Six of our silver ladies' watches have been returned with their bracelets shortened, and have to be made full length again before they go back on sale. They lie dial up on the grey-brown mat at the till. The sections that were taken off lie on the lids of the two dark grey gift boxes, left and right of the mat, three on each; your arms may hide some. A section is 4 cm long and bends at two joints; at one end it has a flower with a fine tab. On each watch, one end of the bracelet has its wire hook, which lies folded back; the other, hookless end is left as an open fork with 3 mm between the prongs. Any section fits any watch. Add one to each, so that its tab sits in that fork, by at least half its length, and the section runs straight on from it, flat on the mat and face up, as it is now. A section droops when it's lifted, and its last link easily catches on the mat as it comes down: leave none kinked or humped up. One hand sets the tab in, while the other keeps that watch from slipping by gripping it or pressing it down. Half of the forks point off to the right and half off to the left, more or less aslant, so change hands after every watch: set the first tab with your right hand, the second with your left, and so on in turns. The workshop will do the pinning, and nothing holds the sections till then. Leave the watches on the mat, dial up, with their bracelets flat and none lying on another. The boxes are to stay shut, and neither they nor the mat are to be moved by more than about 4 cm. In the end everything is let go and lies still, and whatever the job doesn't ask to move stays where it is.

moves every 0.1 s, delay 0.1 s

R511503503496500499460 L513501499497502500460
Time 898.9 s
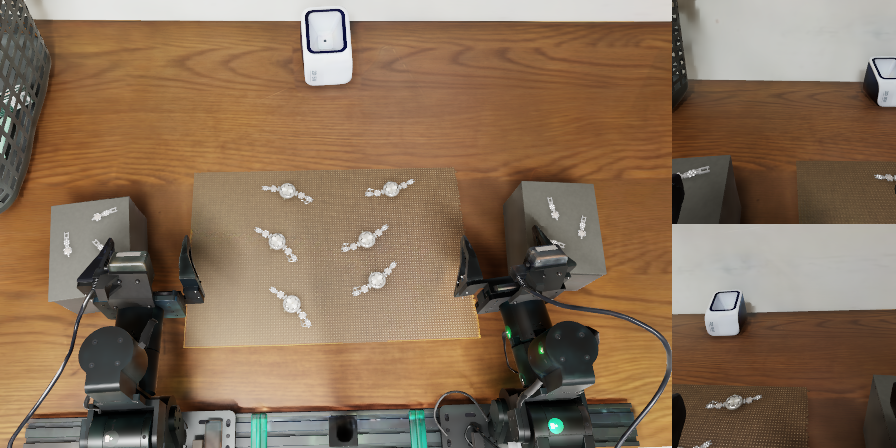C569 R561679316484508598599505516099 L442681313496513599600500504098

R522506506492501499460 L527503498494505500460
R526507508488499498460 L536500498493506500460
R520498508489495497464 L533493498493503500460
R516491509491492496476 L530489498494501500460
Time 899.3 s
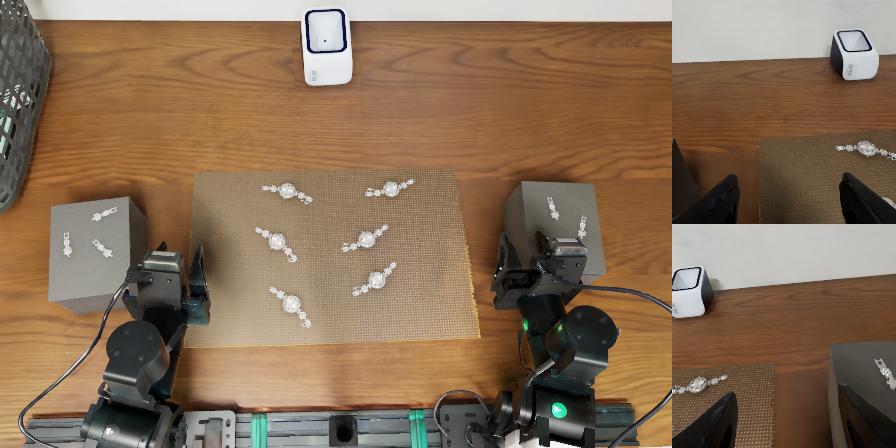C569 R572685318493522597600508505039 L454686312509523597600501491037

R507488507496491495493 L515487500497497499478
R507489507496492495500 L517488501498497499494
R512490507494494494500 L525488501497500498500
R520492509490496494500 L536490501495504499500
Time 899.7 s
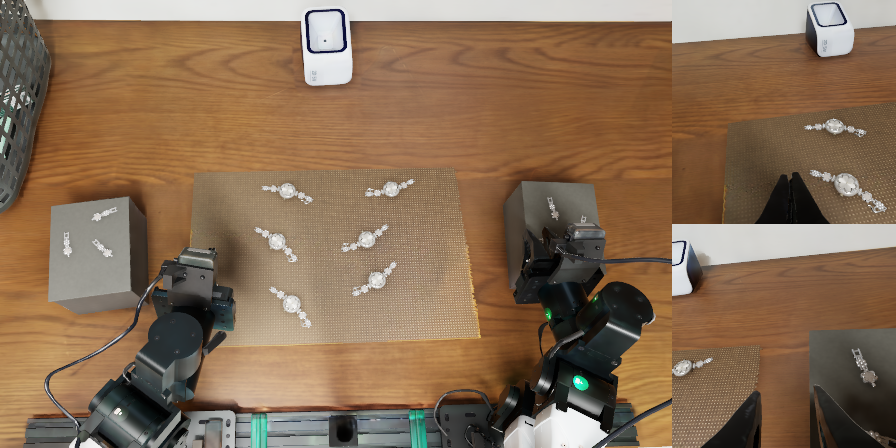C569 R577686320491535593599509506024 L464688310513533594599503485001

R514491508494496494500 L525488502498501497500
R514490509495496494500 L526490502498502497500
R515492508493497494500 L531494502498504497500
R520493509490498494500 L540498502496507498500
